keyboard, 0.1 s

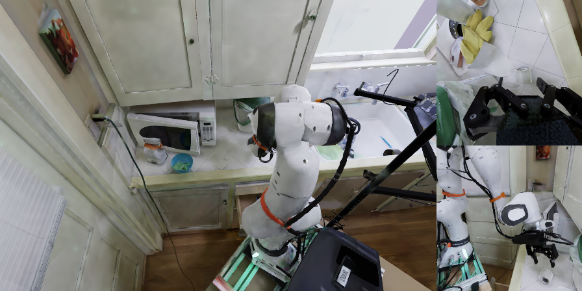R 238 938 793, 18 92 35, -37 39 -84, 84. Camera 1051, 0 78 63, 100 0 0

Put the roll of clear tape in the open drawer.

> x1
